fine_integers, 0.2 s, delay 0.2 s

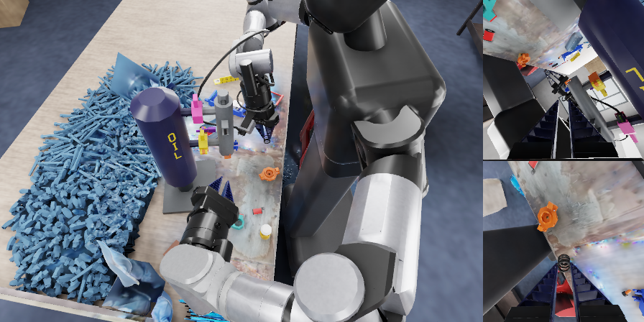R 160 -117 111, -19 26 -95, 76 -57 -31, 24. L 308 136 257, -16 -88 -44, 77 -39 51, 19. Camera 278 469 887, -3 -53 -85, -100 5 0
16040,-11735,11134,-25274,-12442,728,2362,30822,13592,25677,19434,8085,-7083,1894

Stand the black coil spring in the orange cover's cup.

14467,-7183,9625,-25471,-12434,655,0,30808,13580,25693,19429,8090,-7091,1886
